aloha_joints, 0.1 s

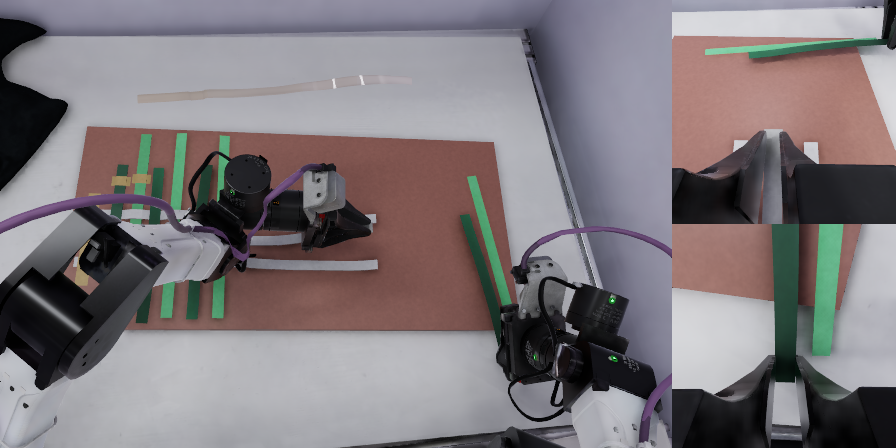R joints -22 51 25 -41 -13 -25, 162 -344 37, 43 7 -90, 11 -99 -2, 15. L joints -39 132 72 54 52 4, 343 -138 79, -2 -100 -8, -100 2 1, 14. Camera 18 -1 847, 39 -12 -91, -4 -99 11
[-0.688, 2.311, 1.249, 0.949, 0.915, 0.064, 0.15, -0.385, 0.892, 0.431, -0.715, -0.227, -0.444, 0.16]

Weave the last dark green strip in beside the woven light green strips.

[-0.688, 2.309, 1.249, 0.945, 0.912, 0.066, 0.00, -0.390, 0.877, 0.462, -0.739, -0.223, -0.441, 0.09]
